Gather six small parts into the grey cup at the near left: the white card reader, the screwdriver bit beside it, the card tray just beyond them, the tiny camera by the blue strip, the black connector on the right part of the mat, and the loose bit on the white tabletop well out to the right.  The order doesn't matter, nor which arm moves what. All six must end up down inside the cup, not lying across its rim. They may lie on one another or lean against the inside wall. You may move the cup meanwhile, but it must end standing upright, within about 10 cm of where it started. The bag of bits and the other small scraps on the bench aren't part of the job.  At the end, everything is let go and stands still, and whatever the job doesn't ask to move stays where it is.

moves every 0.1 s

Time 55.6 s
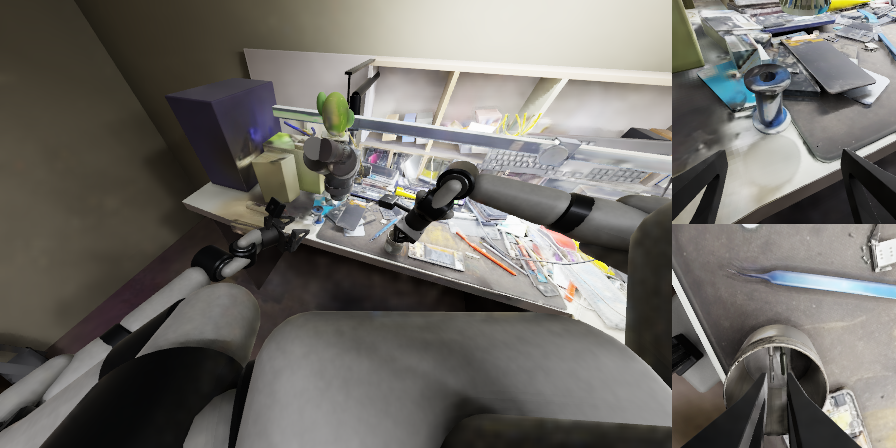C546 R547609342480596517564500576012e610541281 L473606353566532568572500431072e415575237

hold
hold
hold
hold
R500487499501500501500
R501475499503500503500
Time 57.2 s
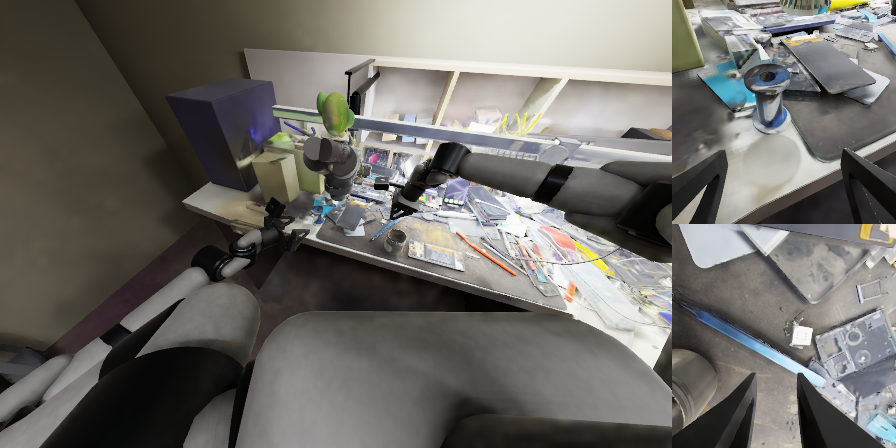C546 R547606364473596508526500596026e603533289 L473606353566532568572500431072e415575237

R491509512500491500500
R492511512499491499500
R492509507499493499500
R491506505500495500500
R493506503500497500500
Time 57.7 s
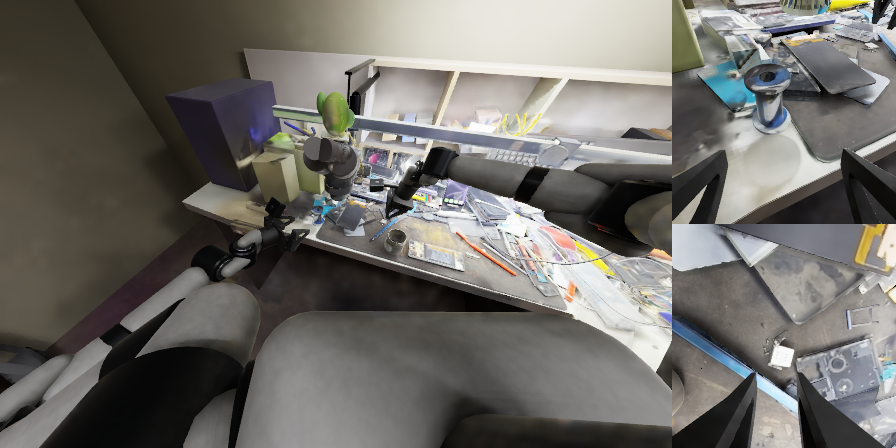C546 R545610370474596505514499599026e599535293 L473606353566532568572500431072e415575237

R494508501499497500500
R493508501499497500500
R493508501
R493508500500497500500
R494506499
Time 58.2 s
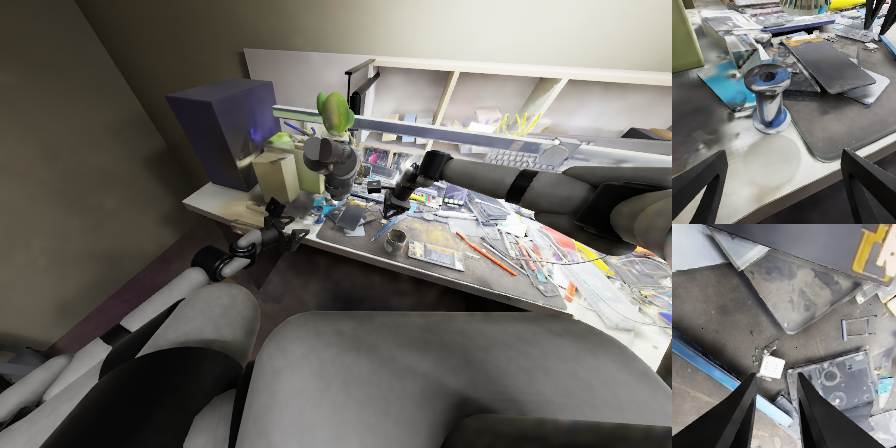C546 R544613371474597504511498599026e597537295 L473606353566532568572500431072e415575237

R495504498
R496502498
R497502498
R497502498
R497501499
hold
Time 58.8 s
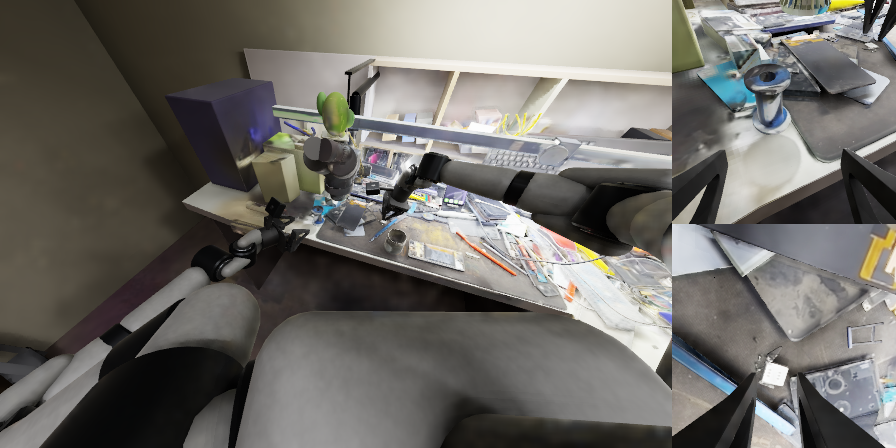C546 R543614371474597504510499600026e597538295 L473606353566532568572500431072e415575237

hold
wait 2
R498503499499498500500
R496506499499496500500
R495507498500495500500
R497505498
